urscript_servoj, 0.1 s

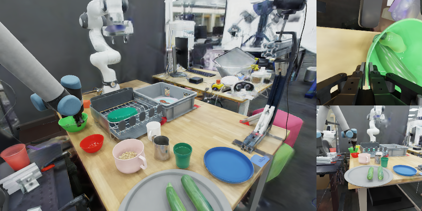R joints -164 -68 133 -160 -67 192, 366 342 68, -3 40 -92, -8 91 40, 5. Camera 255 -545 506, 56 71 -42, 77 -64 -6
servoj([-2.8680, -1.1793, 2.3174, -2.7894, -1.1736, 3.3444])
rq_move(240)

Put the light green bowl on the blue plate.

servoj([-2.8947, -1.3770, 2.2947, -2.5686, -1.1755, 3.3463])
rq_move(255)
